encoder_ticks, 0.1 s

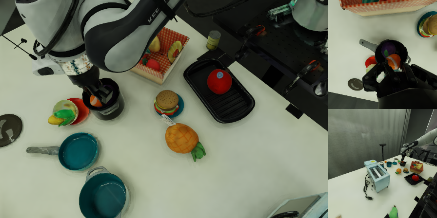R joints -17 63 -3 -64 3 126 -34, 720 -246 95, -1 0 -100, -25 97 0, 41. Camera 791 121 650, -30 -34 -89, -74 67 0
1854,2761,2016,1324,2085,3482,1658,41

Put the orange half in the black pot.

1855,2760,2016,1321,2084,3489,1655,60
